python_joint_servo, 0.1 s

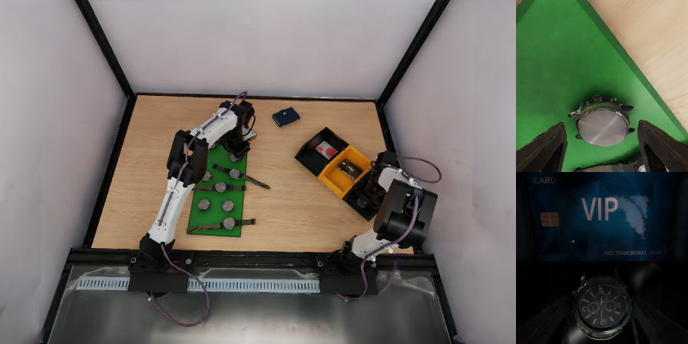R joints -21 88 43 -35 5 25, 245 -415 22, 14 -14 -98, -72 -69 0, 47. L joints -27 142 123 -73 0 15, 419 85 29, -2 1 -100, -67 -74 0, 56. Camera -203 19 972, 50 -2 -87, 1 -100 3
right.servo_j([-0.373, 1.530, 0.745, -0.607, 0.087, 0.430])
right.gripper.move(0.047)
left.servo_j([-0.473, 2.472, 2.150, -1.273, 0.007, 0.256])
left.gripper.move(0.056)

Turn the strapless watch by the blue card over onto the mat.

right.servo_j([-0.369, 1.488, 0.781, -0.685, 0.088, 0.434])
right.gripper.move(0.038)
left.servo_j([-0.470, 2.468, 2.189, -1.321, 0.013, 0.259])
